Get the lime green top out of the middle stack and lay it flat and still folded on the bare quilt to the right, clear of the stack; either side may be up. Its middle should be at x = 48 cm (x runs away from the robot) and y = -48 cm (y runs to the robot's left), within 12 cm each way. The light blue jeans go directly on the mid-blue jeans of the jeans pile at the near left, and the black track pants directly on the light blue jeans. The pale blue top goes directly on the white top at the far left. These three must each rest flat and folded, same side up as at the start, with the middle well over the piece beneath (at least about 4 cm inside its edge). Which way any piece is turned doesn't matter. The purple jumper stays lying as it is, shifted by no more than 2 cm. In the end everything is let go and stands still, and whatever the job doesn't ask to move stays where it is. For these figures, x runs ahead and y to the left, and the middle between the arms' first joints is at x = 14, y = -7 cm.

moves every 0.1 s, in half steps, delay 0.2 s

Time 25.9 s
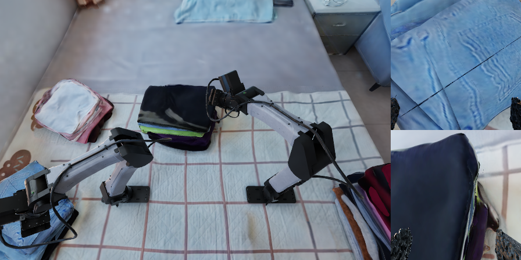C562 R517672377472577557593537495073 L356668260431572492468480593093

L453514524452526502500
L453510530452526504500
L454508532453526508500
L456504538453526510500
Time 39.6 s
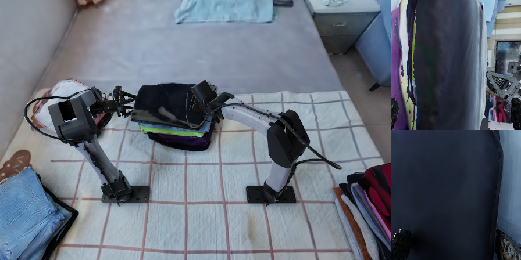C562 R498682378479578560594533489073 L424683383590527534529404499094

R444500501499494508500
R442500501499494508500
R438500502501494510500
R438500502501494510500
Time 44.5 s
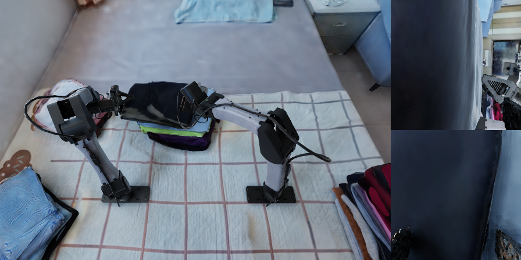C562 R487682377472577557592538493073 L421682383591525534527404499082

R505498505 L496504500
R502498504
hold
hold
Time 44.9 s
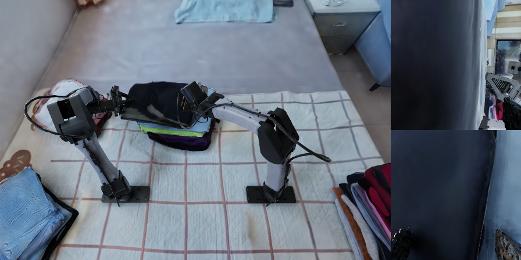C562 R488682377474577559593537492073 L420683383590527533529404500082

hold
hold
hold
hold
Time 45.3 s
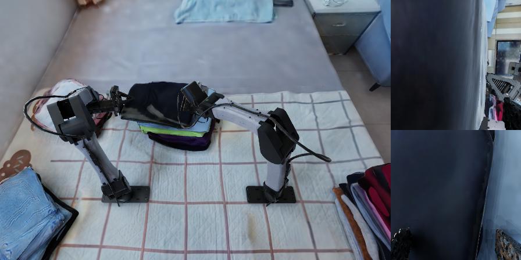C562 R489682378475577559593537492073 L420683383590527533529404500082

hold
hold
hold
hold
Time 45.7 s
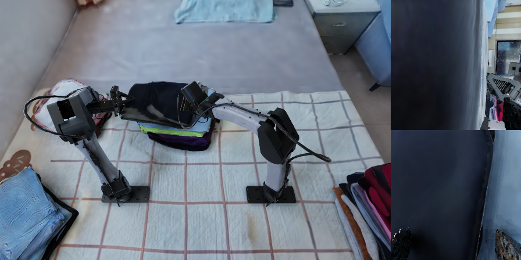C562 R489682378475577559593537492073 L420684383590527534529404500082

hold
hold
L502496500
hold
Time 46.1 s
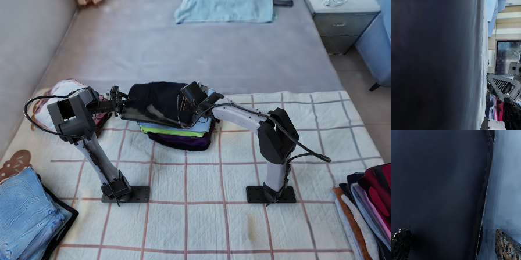C562 R489682378475577559593537492073 L420684383590527534529404500082

L496494500502500500494
L490490501502500500494
L488484501502500500471
L488478503502502500474
L493476505502502500460
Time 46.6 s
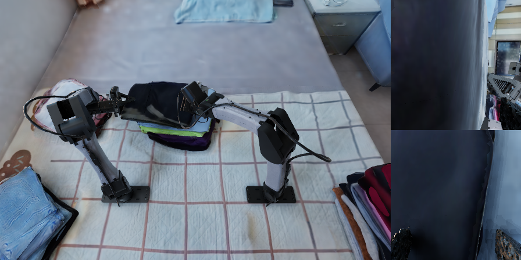C562 R489682378475577559593537492073 L419684383590527534529404500071

L497472506504502498460
L498478502502502498460
L498480502504500498460
L499480504
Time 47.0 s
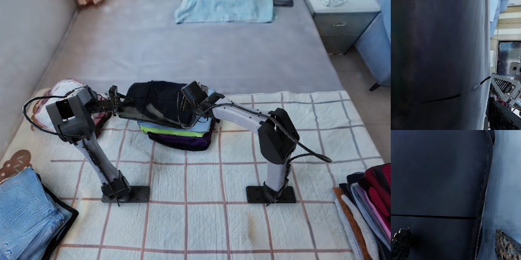C562 R488682378474576559592537492073 L418683383590529533530405501058

L499480504
L499480504
L497480504
L499480504
L499482504
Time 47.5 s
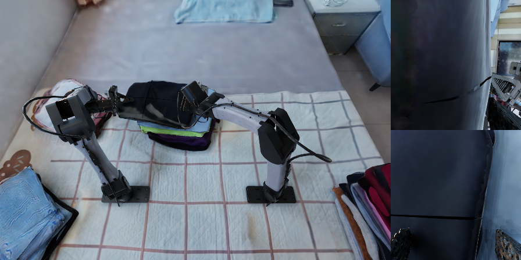C562 R488682378474576559592537492073 L418683383590529533530405501058

L499486504
L499488504
L499490504
L498492502
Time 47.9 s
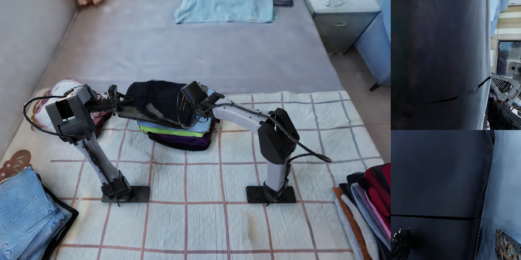C562 R488681378474576559592538492073 L418681383590529533530405501058

R502504500 L498494502
R502504500 L498494502
R502504500 L500496502
L498496502
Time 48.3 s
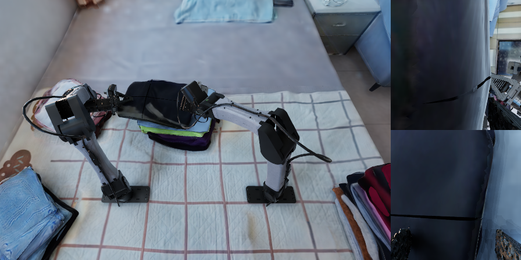C562 R488681378474576559592538492073 L418681383590528533530405500058

R502504500
R502504500
R502504500
R502504500
R502504500
R502504500
R502504500
R502504500
R502504500
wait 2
R518484500 L506468501500498498490
R534464498 L512436500500496496490
R562460494 L518408500499494494490
R586456493 L526384499501494494490
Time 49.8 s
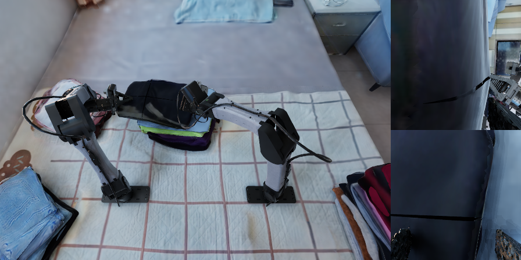C562 R488681378474576559592538492073 L418680383590527534529404500058

R581462490 L528386497501494494490
R566468484500494504500 L538388497499496490490
R552472481501490508500 L542392497496496486490
R554474479501488510500 L550392498496498486490
